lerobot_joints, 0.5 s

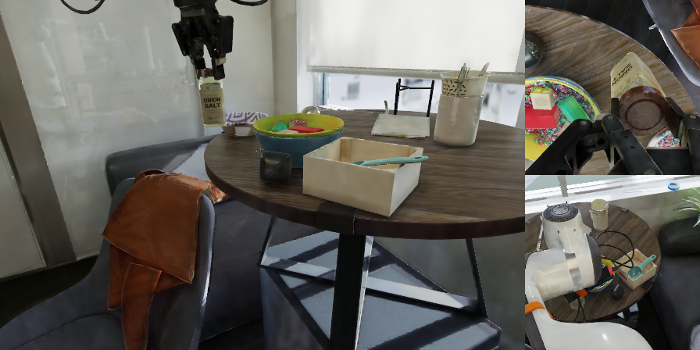R joints -34 -10 16 -112 5 110 -14, 523 -153 173, 13 -1 -99, 8 100 0, 46. Camera 76 -607 215, 74 57 -37, 59 -80 -5
{"j1.pos": -34.4, "j2.pos": -10.2, "j3.pos": 16.2, "j4.pos": -112.0, "j5.pos": 4.9, "j6.pos": 110.1, "j7.pos": -14.1, "grip.pos": 52}

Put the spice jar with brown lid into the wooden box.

{"j1.pos": -34.5, "j2.pos": -9.7, "j3.pos": 16.1, "j4.pos": -110.8, "j5.pos": 4.4, "j6.pos": 108.8, "j7.pos": -13.6, "grip.pos": 6}
